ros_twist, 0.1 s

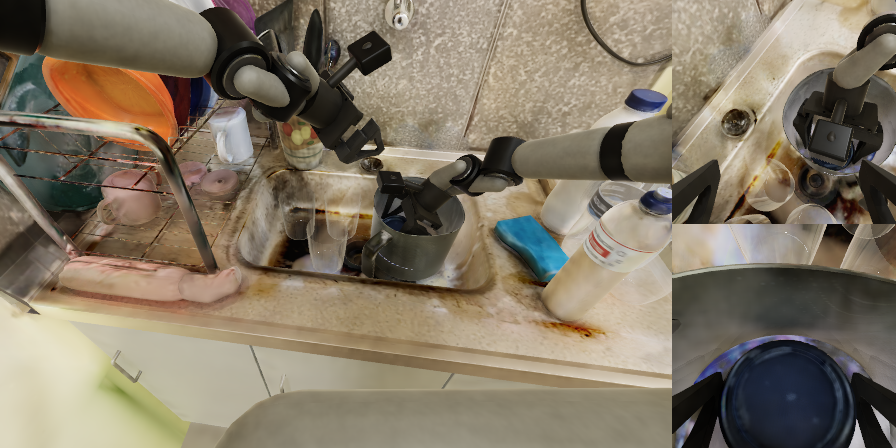R 528 -63 -29, -6 58 -81, 100 10 0, 82. L 534 10 192, 44 -64 -63, -88 -43 -18, 89. Base. Camera 65 60 462, 70 -2 -72, -1 -100 1

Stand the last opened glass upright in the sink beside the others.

right_twist: {linear: {x: 0.000, y: 0.000, z: 0.000}, angular: {x: 0.00, y: 0.00, z: 0.00}}
right_gripper: {position: 0.090}
left_twist: {linear: {x: 0.000, y: 0.000, z: 0.000}, angular: {x: 0.00, y: 0.00, z: 0.00}}
left_gripper: {position: 0.090}
cmd_vel: {linear: {x: 0.000, y: 0.000}, angular: {z: 0.00}}
